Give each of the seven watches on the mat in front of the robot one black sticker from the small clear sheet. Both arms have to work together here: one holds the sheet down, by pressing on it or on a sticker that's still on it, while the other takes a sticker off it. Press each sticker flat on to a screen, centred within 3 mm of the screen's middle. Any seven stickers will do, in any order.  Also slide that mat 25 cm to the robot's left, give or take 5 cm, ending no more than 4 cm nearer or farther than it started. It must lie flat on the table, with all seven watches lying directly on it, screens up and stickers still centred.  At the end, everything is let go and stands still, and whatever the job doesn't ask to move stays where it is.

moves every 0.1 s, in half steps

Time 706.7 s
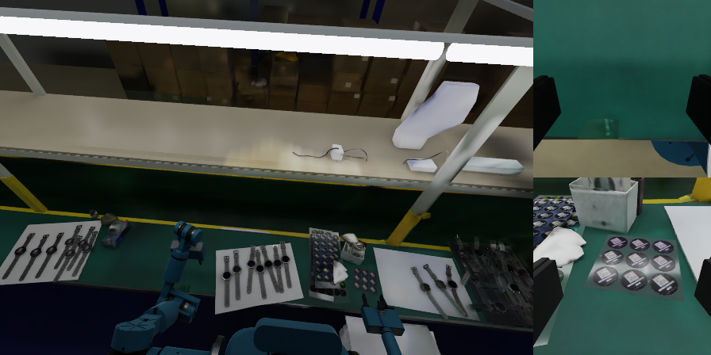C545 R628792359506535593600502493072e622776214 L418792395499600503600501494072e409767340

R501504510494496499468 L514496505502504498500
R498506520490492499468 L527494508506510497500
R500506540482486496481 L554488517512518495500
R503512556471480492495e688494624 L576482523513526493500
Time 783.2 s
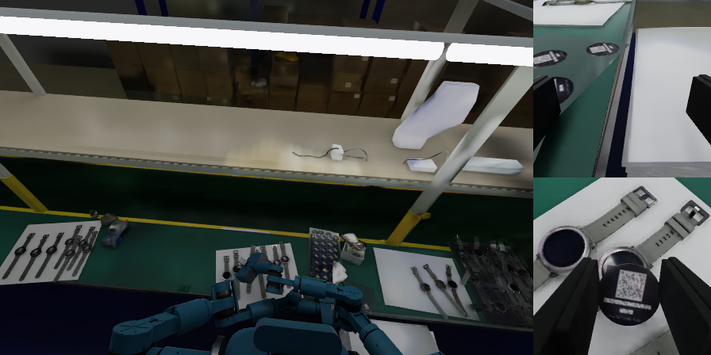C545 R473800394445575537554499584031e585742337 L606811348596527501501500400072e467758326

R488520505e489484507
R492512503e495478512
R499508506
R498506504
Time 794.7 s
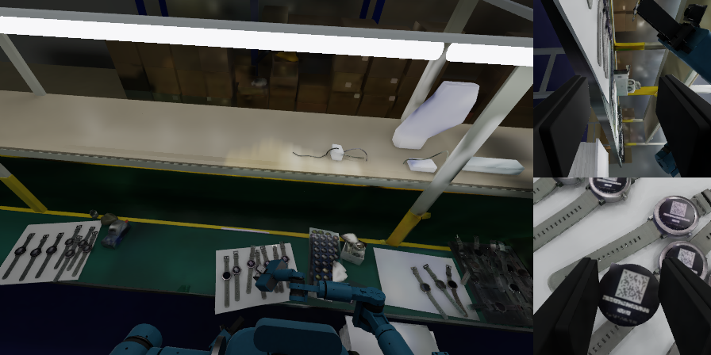C545 R494797382447578533553500585032e606747338 L481807337560498580500400497037e381771239

R391496469505494506490 L468546523492468499500e568508456
R399496471503494506490 L480534528496482500500e538512493
R407496474503494506490 L492526527498494500500
R432498480502496504490 L497512516
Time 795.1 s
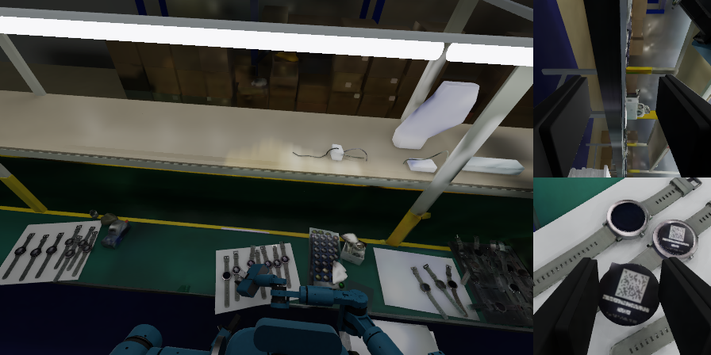C545 R473796376443575533550500587032e591747335 L477814341550500586500400501037e389773235

R457498486 L500500504
R479498494
R494500497
hold
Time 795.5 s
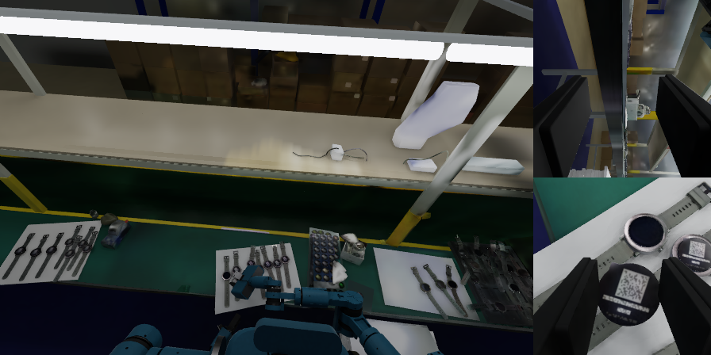C545 R469796375442575533549500587032e587746334 L477814342550500586500400501037e389774235

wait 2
L497500512
L496500524
L495500539
L492498551
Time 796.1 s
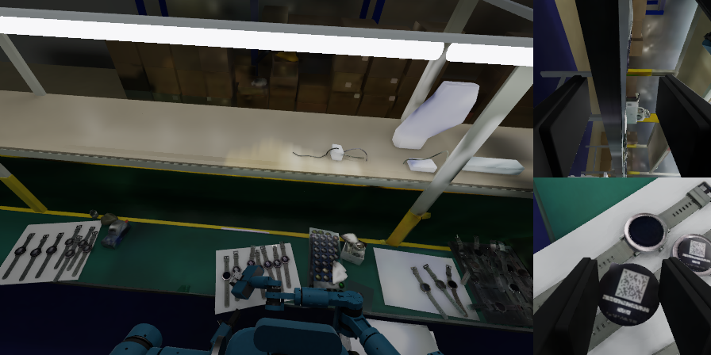C545 R469796375442575533549500587032e587746334 L476814348550500586500400500037e389775239

L494496543
L497498530
L497498516500500500463
L498498504500500500463
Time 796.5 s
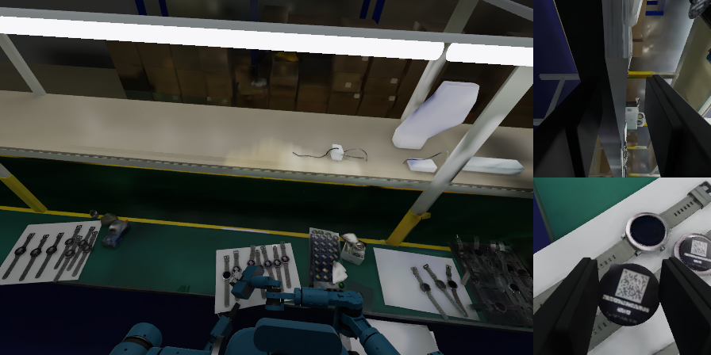C545 R469796375442575533549500587032e587746334 L476814353550500586500400500016e388777243

L500500500500500500476
L500500500500500500492
hold
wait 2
L500498500
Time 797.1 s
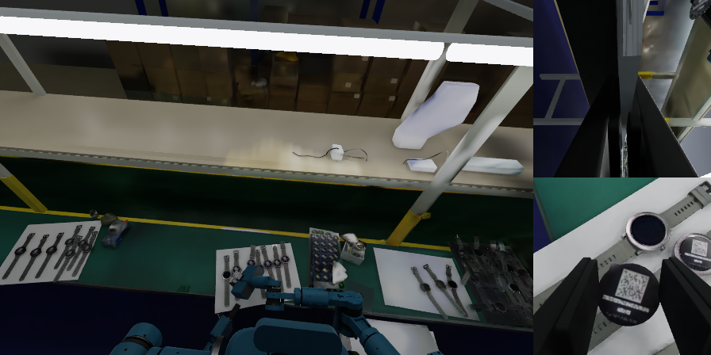C545 R469796375442575533549500587032e587746334 L476814353550500586500400500003e389777243

L500494500
L505496493500498500498
L511498489
L507500491
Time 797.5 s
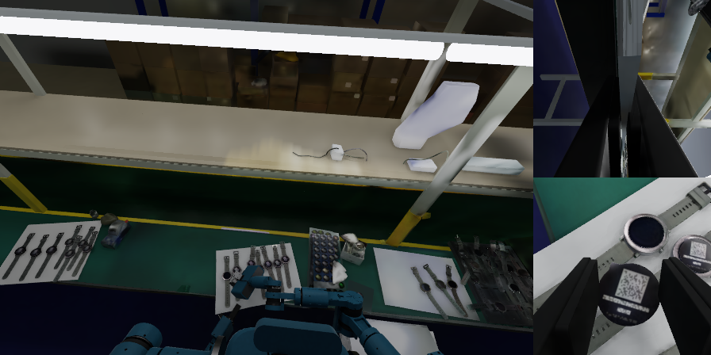C545 R469796375442575533549500587032e586747334 L476814353549501587500400501002e390777241

hold
hold
hold
R494510505 L509500491500498500498
R487520507 L518500480500496500498
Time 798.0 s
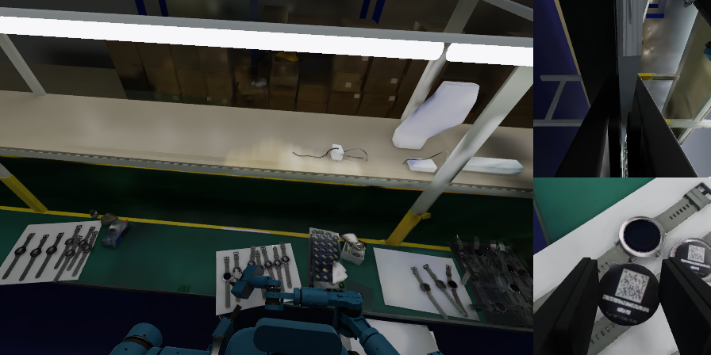C545 R468798376443575533550500587032e586747334 L477814351548500588500400500002e392776240

R485524507 L522500476500494500498
R484524505 L520500476
R490518505e493486507 L516500480500498498498
R492510503e497484510 L513500485500498500498
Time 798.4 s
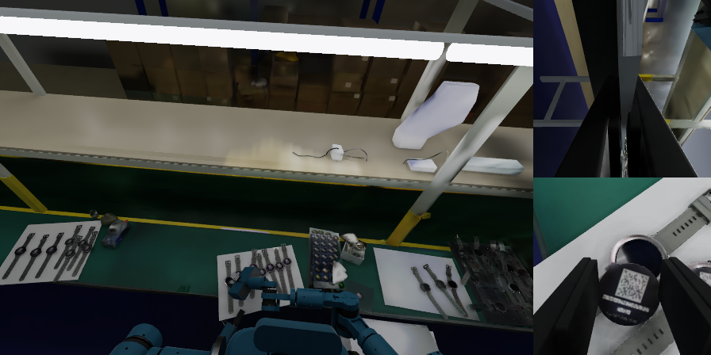C545 R466803376443575533550500587032e583746333 L481814347546500589500400500002e397776235

R497506506 L507504493
R496508502 L502510498
R498504500 L500506500
hold
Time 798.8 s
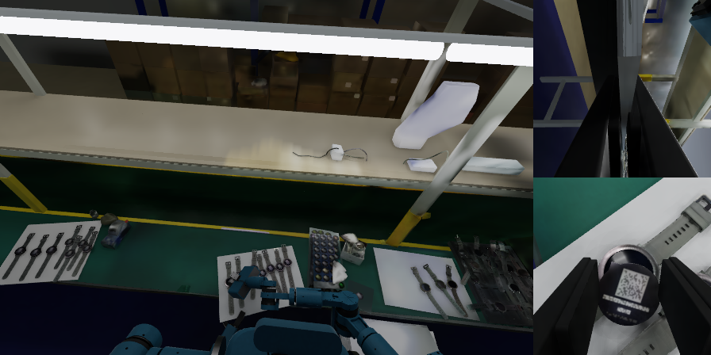C545 R465803377443575533550500587032e582745333 L482814346546500589500400500002e398776234

hold
hold
R494502505502498500509
R489504507
R489504507
